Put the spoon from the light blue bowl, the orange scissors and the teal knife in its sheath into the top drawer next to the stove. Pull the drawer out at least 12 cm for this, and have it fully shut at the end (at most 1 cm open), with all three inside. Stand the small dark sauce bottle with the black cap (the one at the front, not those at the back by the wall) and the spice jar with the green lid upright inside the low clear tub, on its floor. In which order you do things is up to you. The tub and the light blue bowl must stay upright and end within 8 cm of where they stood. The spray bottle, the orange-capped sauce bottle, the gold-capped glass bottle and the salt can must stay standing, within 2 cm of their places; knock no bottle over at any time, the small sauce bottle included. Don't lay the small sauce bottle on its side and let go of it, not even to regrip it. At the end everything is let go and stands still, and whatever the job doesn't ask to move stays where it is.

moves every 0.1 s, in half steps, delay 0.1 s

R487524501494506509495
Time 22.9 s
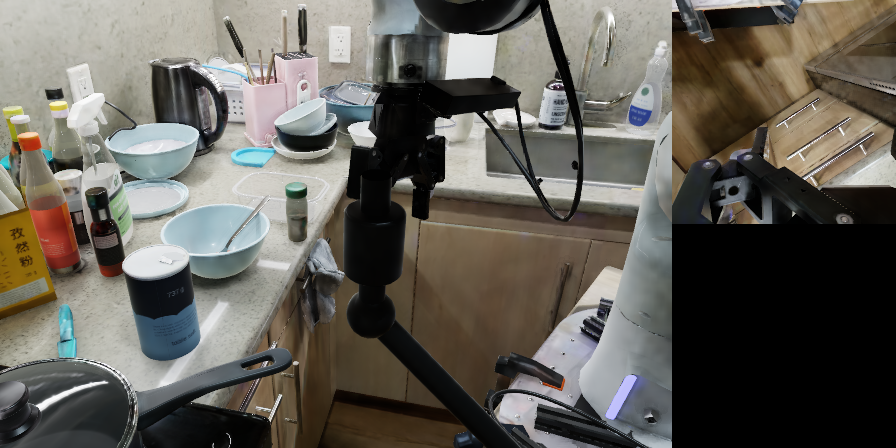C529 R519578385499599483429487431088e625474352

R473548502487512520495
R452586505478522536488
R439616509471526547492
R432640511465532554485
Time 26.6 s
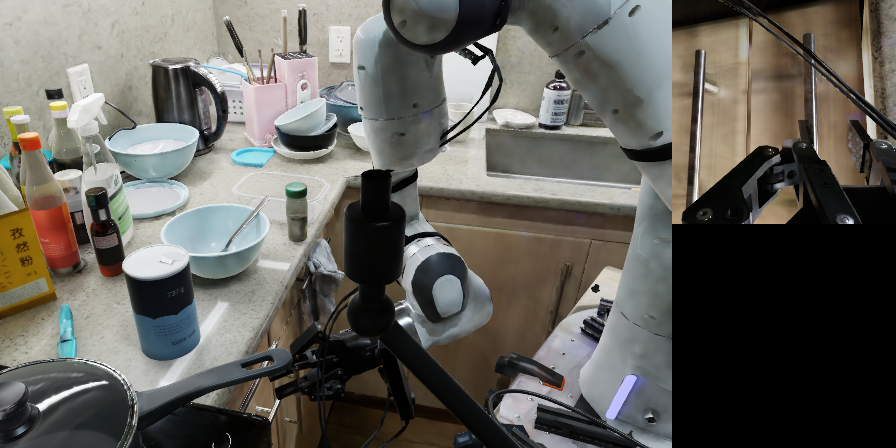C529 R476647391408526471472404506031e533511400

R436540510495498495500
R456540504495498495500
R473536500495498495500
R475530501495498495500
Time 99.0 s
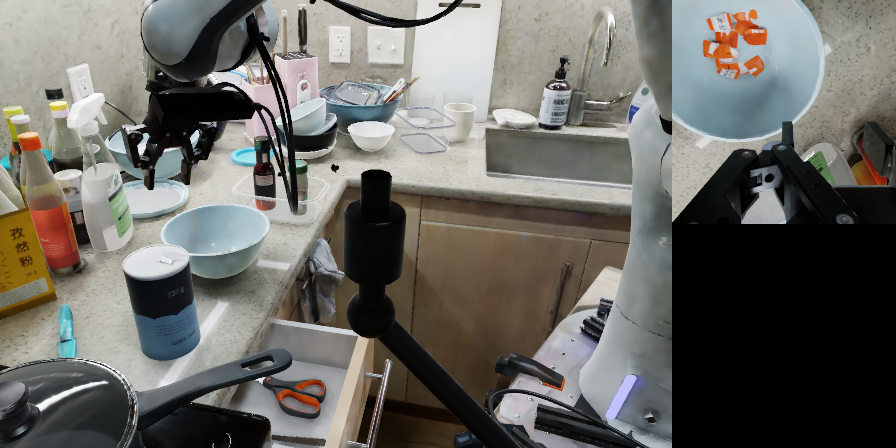C529 R432586435479597508422488438054e550485382

R397558368487526485500
R408568362487526487500
R421576359487526487500
R431578361487524487500
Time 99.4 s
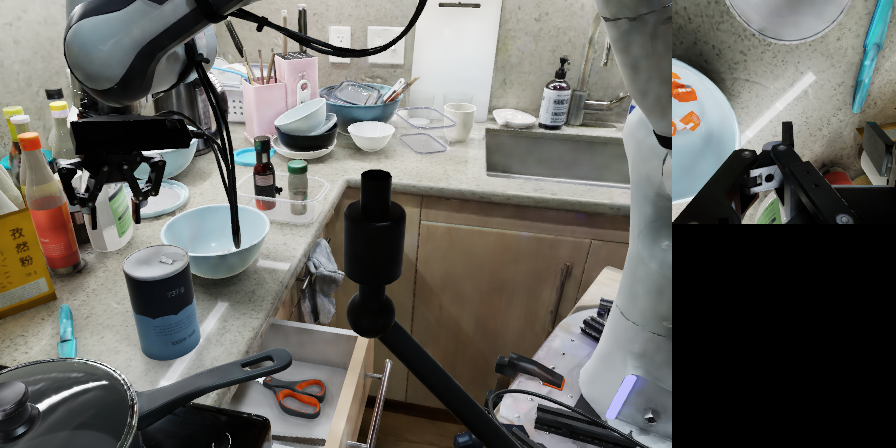C529 R420592412485599501416488447054e540493378

R441570380489522487500
R447560398490520490500
R460542440496516491500
R473526473499512494500
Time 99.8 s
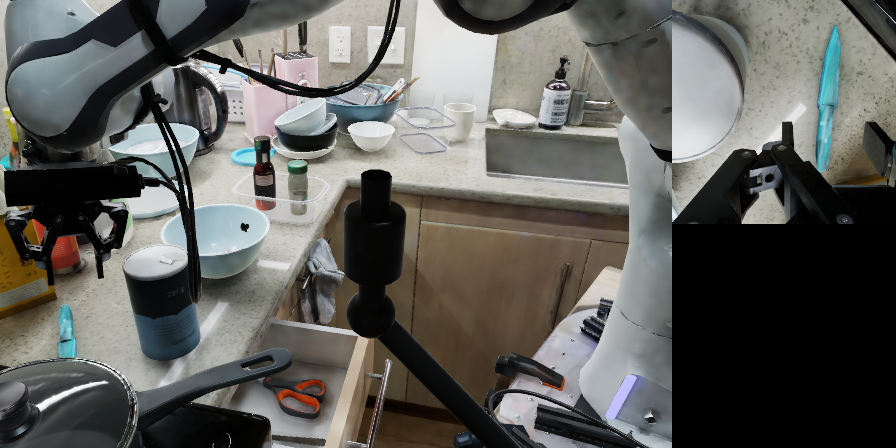C529 R413601392489599495412488454054e533501374

R482516496501510496500
R487510503501508496500
R491510504501508496500
R491510504501506496500
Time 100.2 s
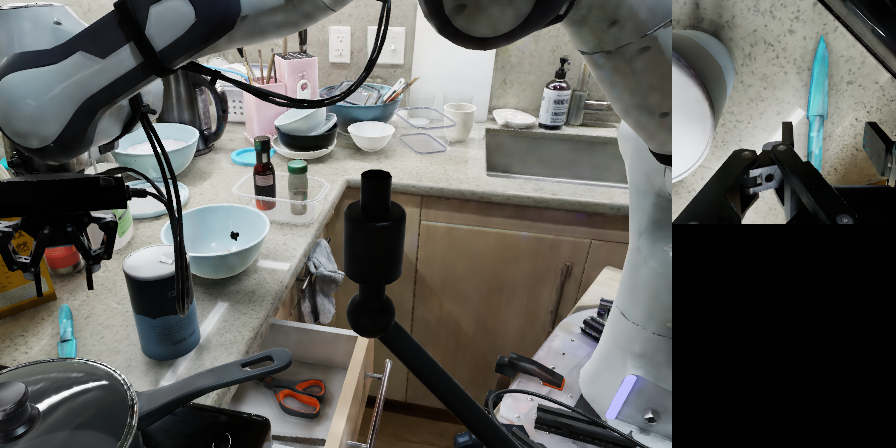C529 R411603390490599494411488456054e531503373

R491510504501506496500
R491508504
R493504503
R498502502
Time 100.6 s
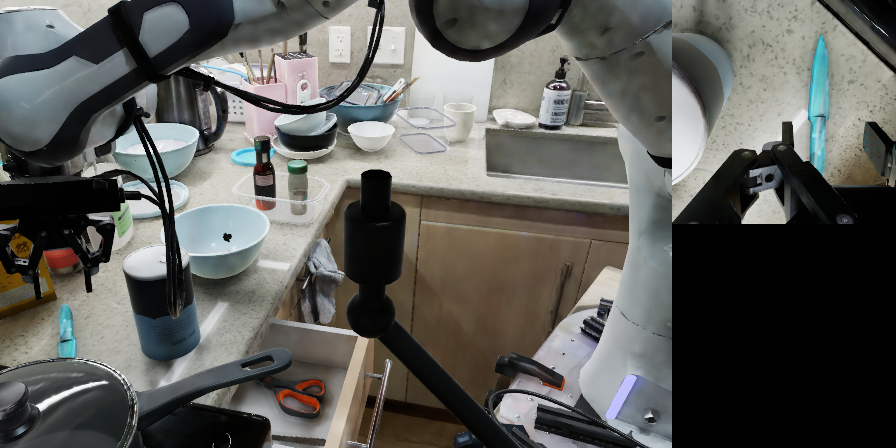C529 R410604390492599494410490458054e530505373

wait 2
R502496498
R502496498
R504498499
R504498499
R504498499
R504498499
R504498499
R499520494507498497493
R494542490513498497493
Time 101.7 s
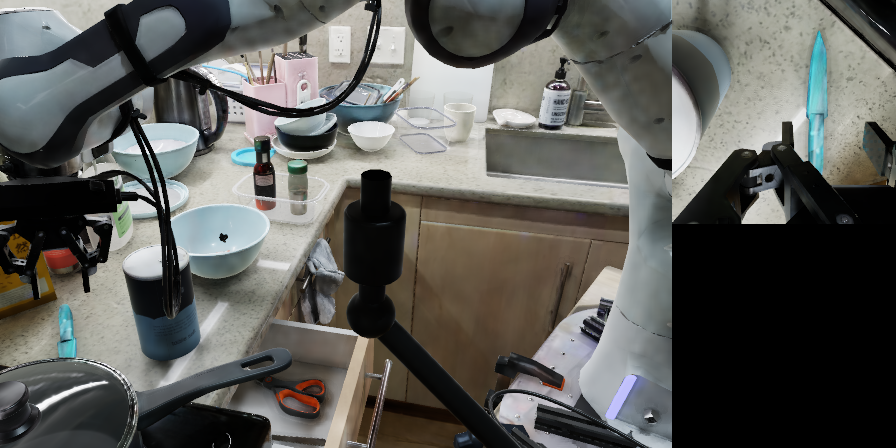C529 R409604390492600495409490459053e529507372

R489568487520496494491
R480588487524496493500
R473590494524496495494
R467586501521496499500
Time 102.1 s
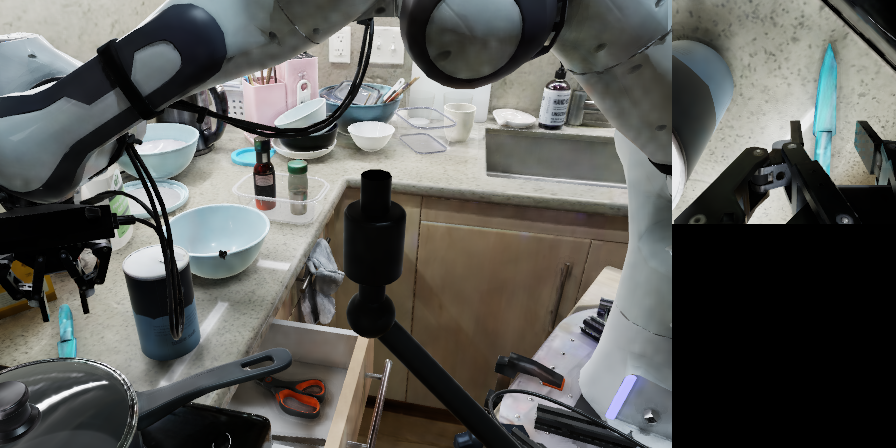C529 R411612387496600501410497457043e527510370

R469572511514498501500
R469560518512498503500
R473550521507500504500
R475544519507500506500
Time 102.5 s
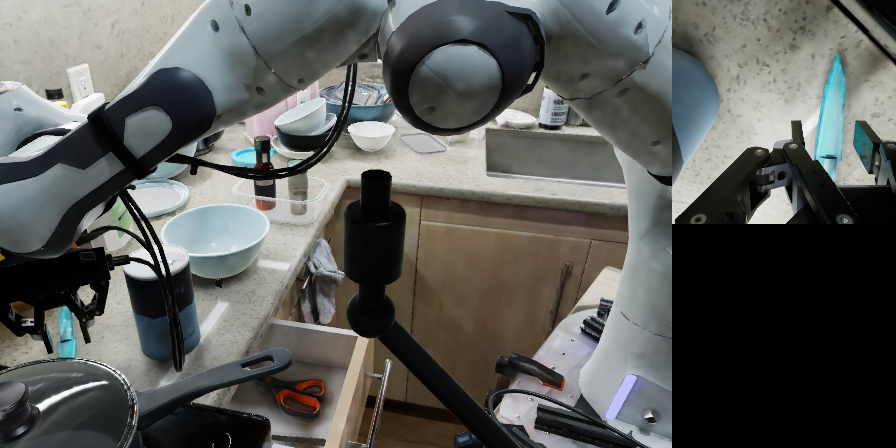C529 R409623386499600506410502456041e524518367

R476538515505500505500
R478536514505498505500
R479526512503498505500
R481518512
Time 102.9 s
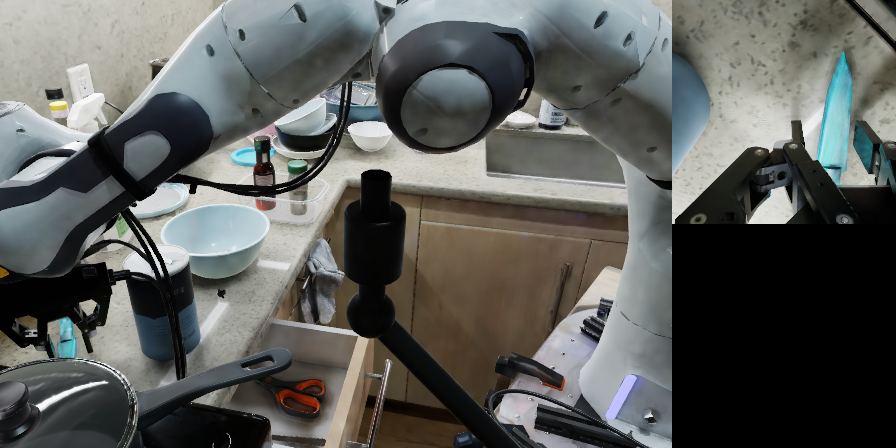C529 R409628387499600508410502456041e522521367

R481510512
R481506512
R481506512
R483508511
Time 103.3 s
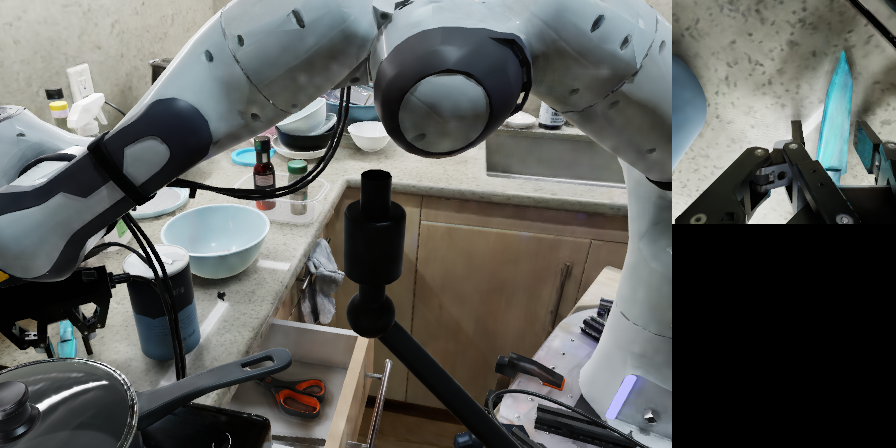C529 R408628387498600508410502456041e522522367

R486510509
R491508504
R494506499
R497502495
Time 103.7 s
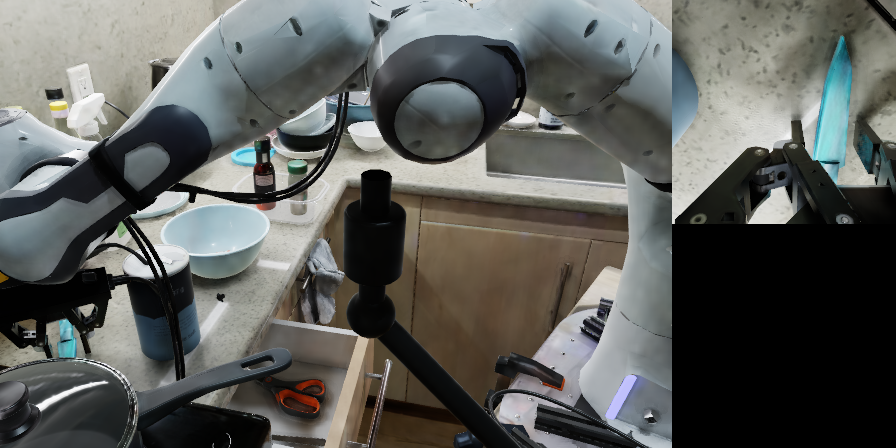C529 R406629389497600509410501455041e521524368

hold
hold
hold
hold
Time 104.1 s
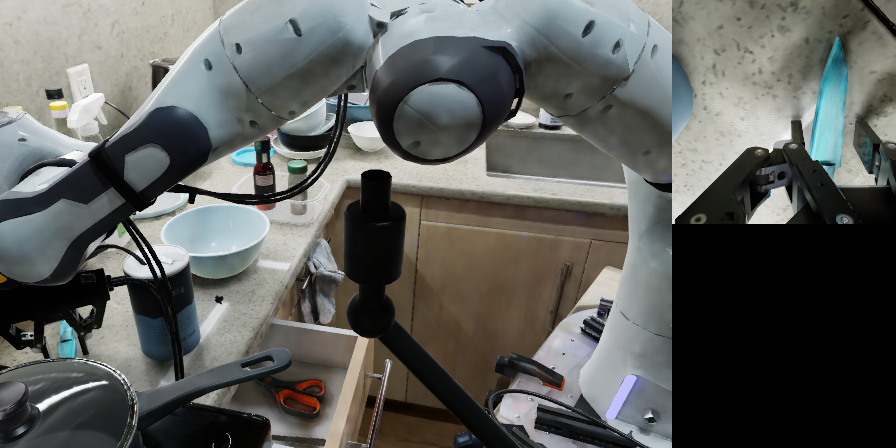C529 R406629388496600509411501455041e521524368

hold
R502498500500502500460
R502498500500500500460
R504500501500500500462
R504502501500500498471
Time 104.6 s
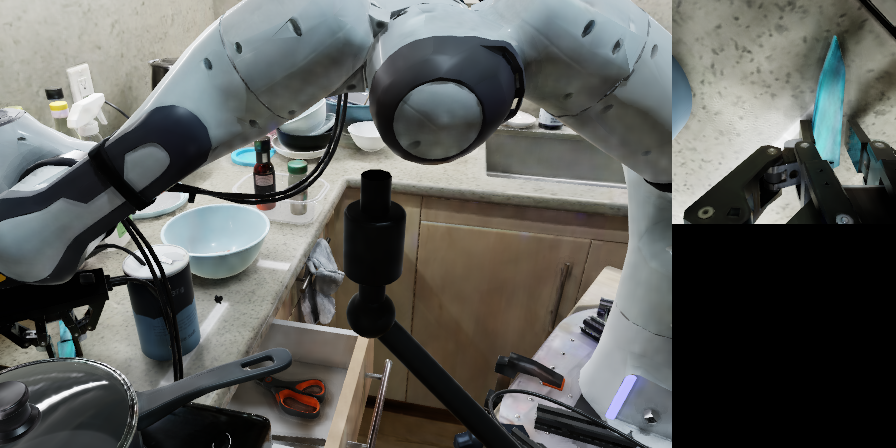C529 R406629388496600509410500456025e521524368

R504502499500500498477
R504502499500500498478
R504502499500500498478
R504502499
R504502499
R504502499
R504502499
R505476497
R507450497498498498490
R515410477494478488490
R521372460490458481490
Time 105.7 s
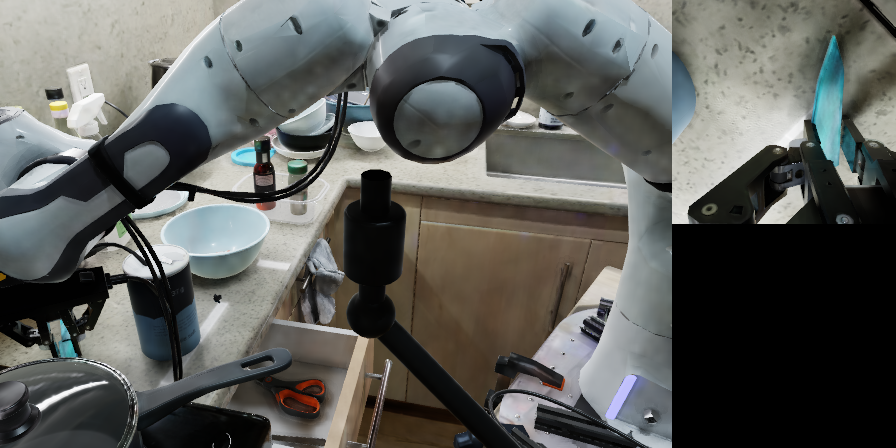C529 R407628388498600509411502455022e522523368

R536350439483438476490
R548344431479428473490
R584362429479424473490
R612382429479422473490
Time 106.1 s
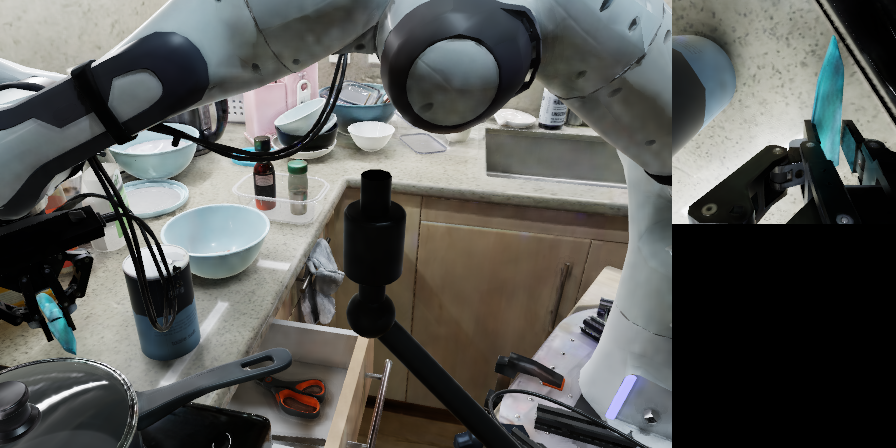C529 R413609379510599503426509433022e524517369

R647408429483426476490
R676426431484430478490
R702444441484438478490
R723452450486444478490
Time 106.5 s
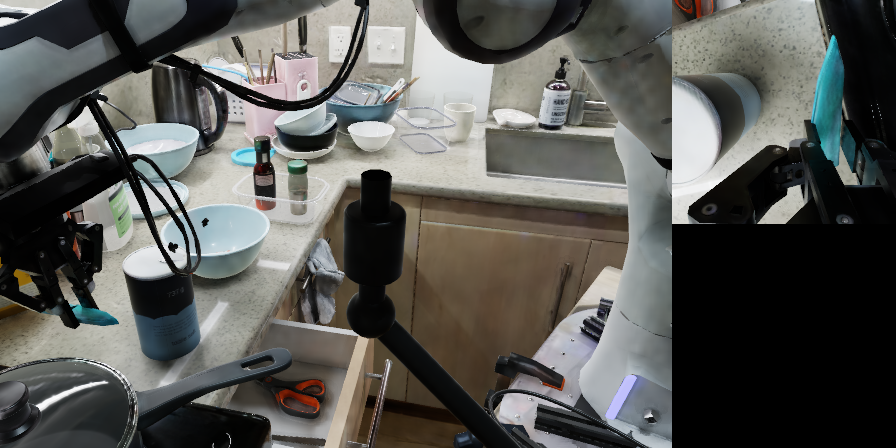C529 R429597369522598501455511412022e532503367

R733466475485456474490
R739478495486464472490
R735494522487478468490
R728508541489488467490
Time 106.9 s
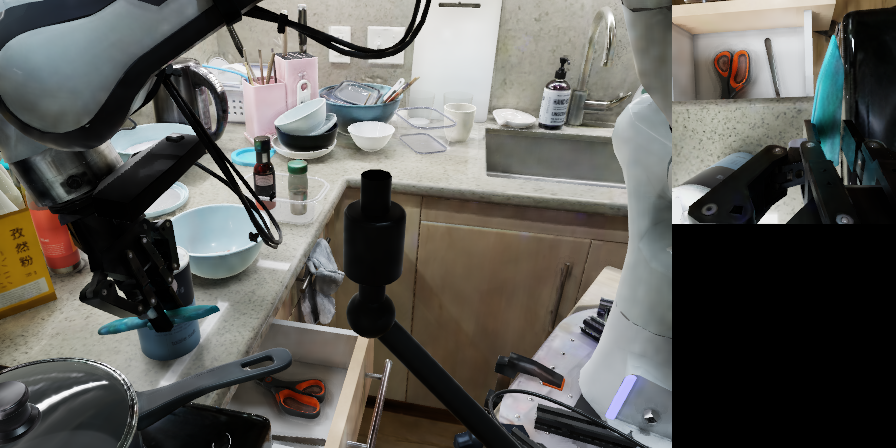C529 R459594364537593502475512404022e546487367

R715518555490496465490
R703524564491502465490
R673522560491504469490
R648518552492504474490
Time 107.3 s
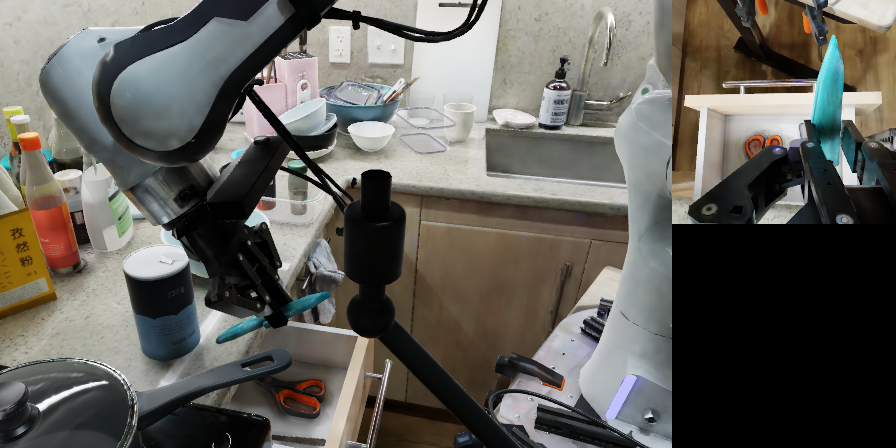C529 R489598372555583501478515404022e555480370

R595504532491502486490
R554494516493500494490
R523486505494498501490
R510482500493498503490
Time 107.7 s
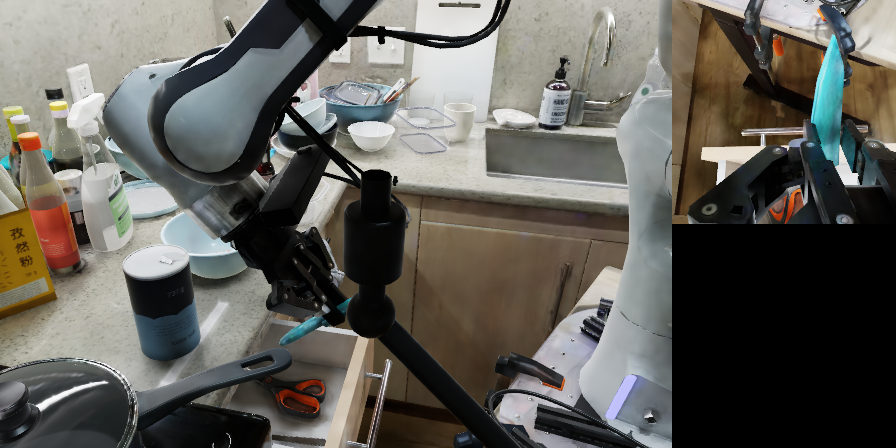C529 R503602377564577498477517404022e557479371

R508482500493498505490
R508484500493498505490
R508486500495498503490
R506492499
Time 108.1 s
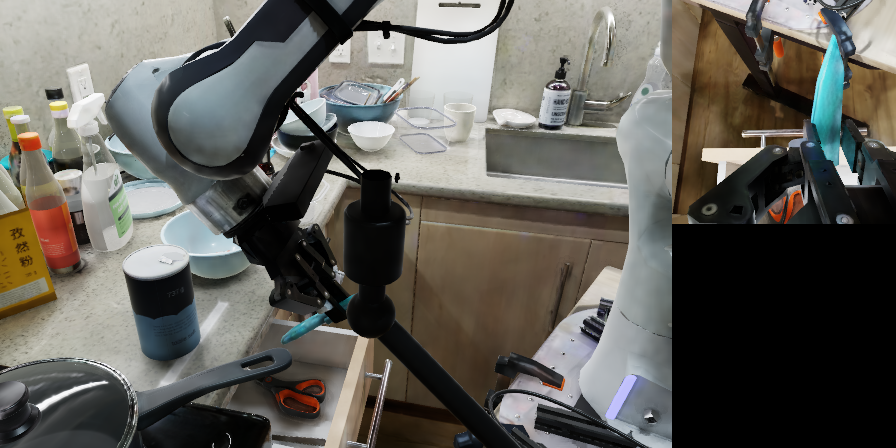C529 R504600377563577498478516404022e559478372

R502496498
hold
R497504495
R497506495
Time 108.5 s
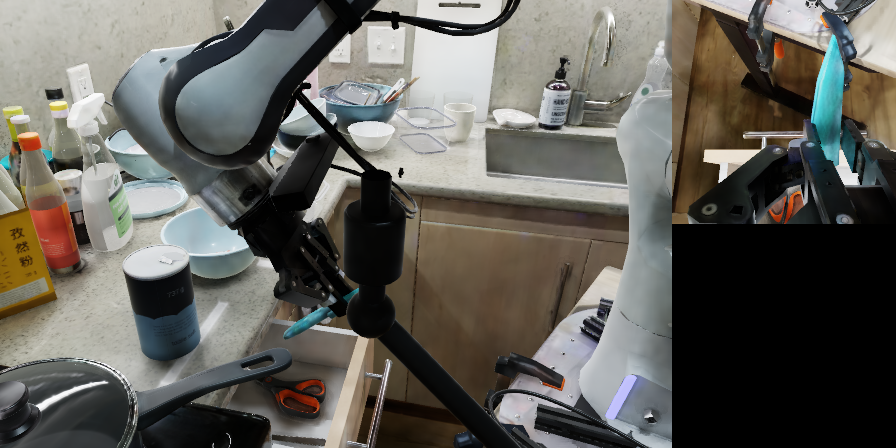C529 R505599378563578498479514403022e561477372

R495504495
R495504497
R494504499
R496504499
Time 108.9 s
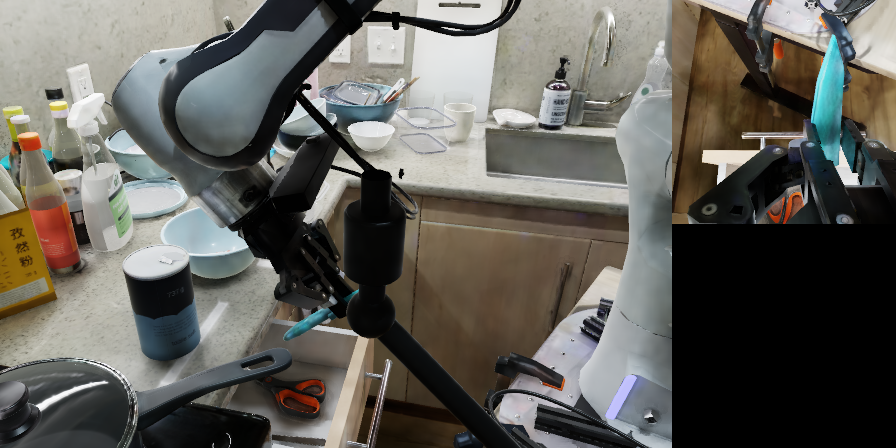C529 R505599377563578498479514403022e561477372

R496504499
R496504499
R496504501
R496504501
R494504501
R494502501
R496500501
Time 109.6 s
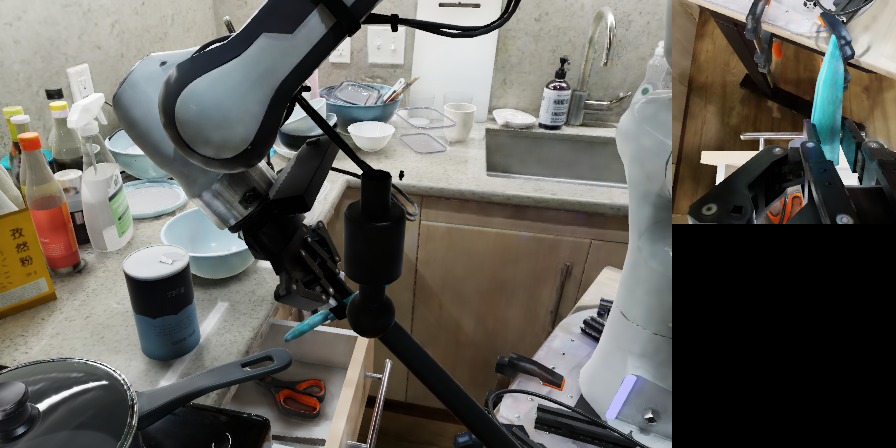C529 R505599377563578497478514403022e560477372

R496498501
hold
hold
hold
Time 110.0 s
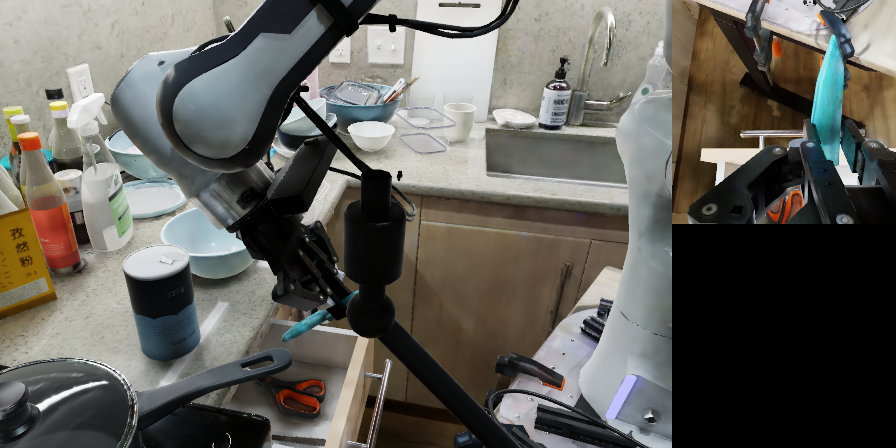C529 R504599377562578497478514403022e560477372

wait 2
R502526500
R500552500
R498590502
R498618500500500502490
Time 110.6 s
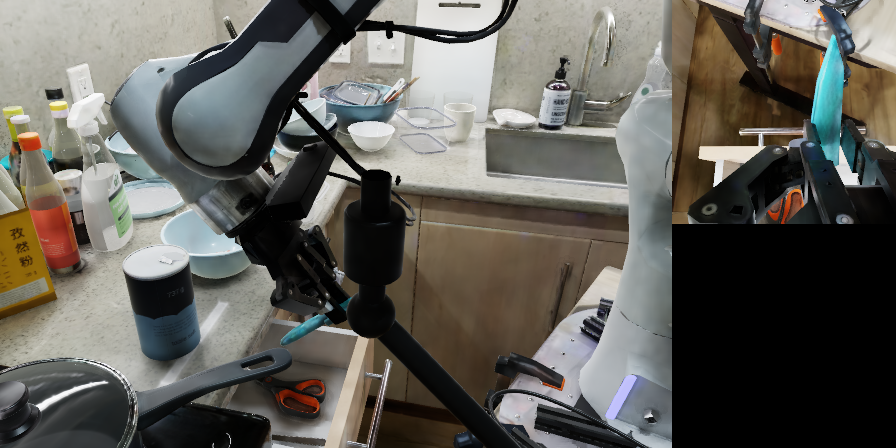C529 R504603377562578497478514403022e558479371

R485628503500500508490
R472626506498500516490
R451608509498500526490
R438592511499500533490
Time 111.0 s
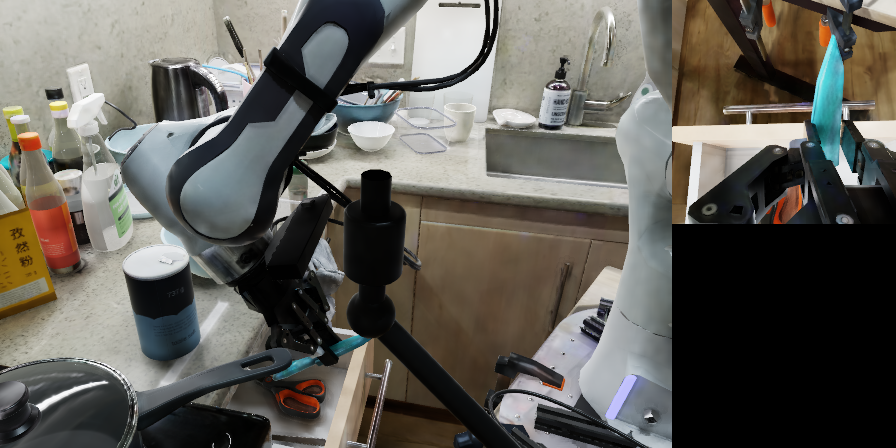C529 R500621378558582498477514404022e549484371

R431578513499500539490
R431574513499500541490
R438574513499500541490
R444576512499500543490
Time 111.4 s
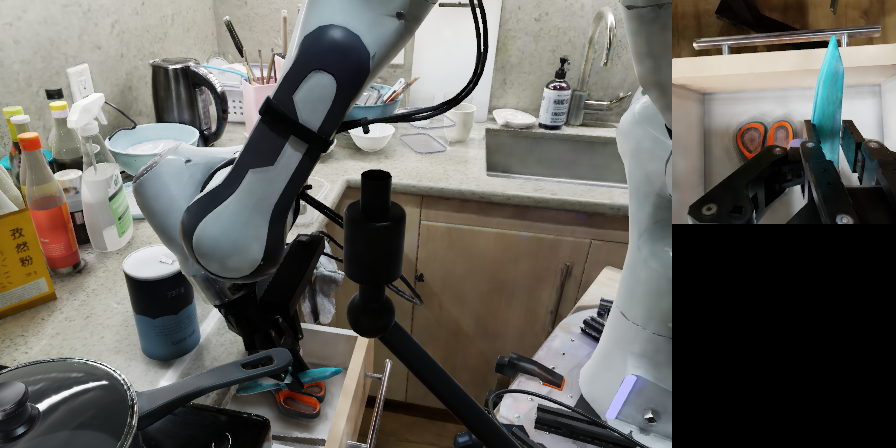C529 R487635380541591499473511404022e544488371

R455580510500500545490
R466582507499500549490
R491582502501502551490
R513578499501504551490
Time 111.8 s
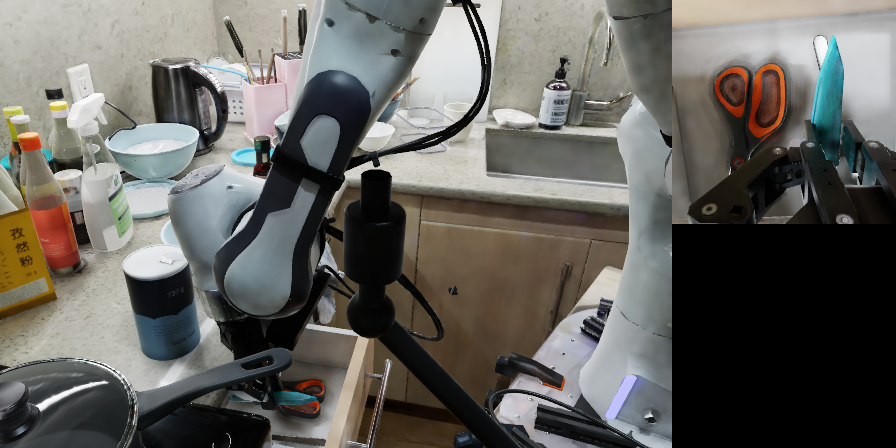C529 R478647383517599500469506405022e540492371

R528564496500502545490
R532550495501502539490
R524526495501500525490
R515508495499498514490
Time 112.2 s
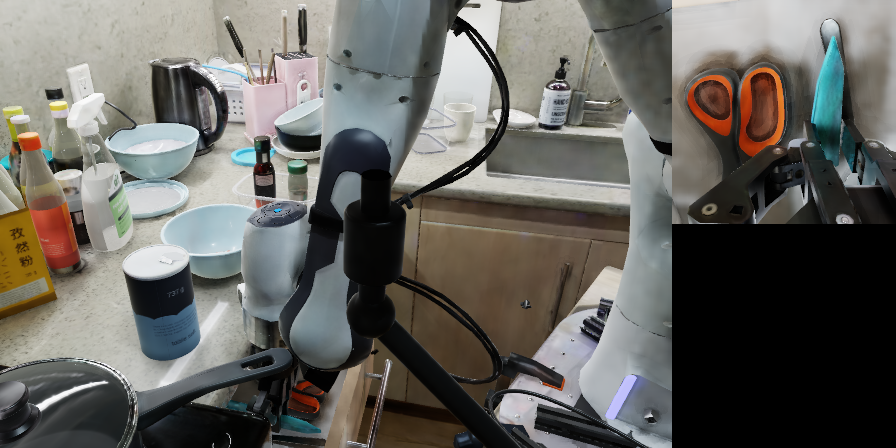C529 R480659384494600502466500406022e536497374

R506494493498496508490
R504490493497496505490
R506492491497496503515
R508492492498496502515
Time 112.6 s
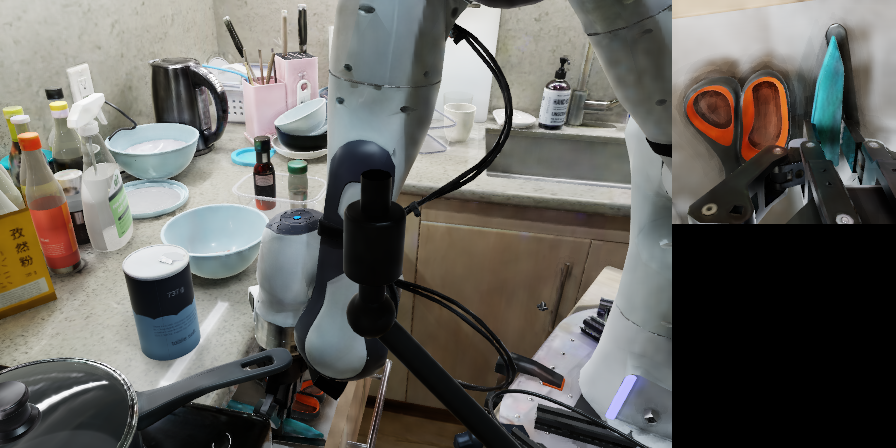C529 R480660384490599502465499406022e535498375

R510492494498496502515
R507492495500498502508
R507492497
R504492499
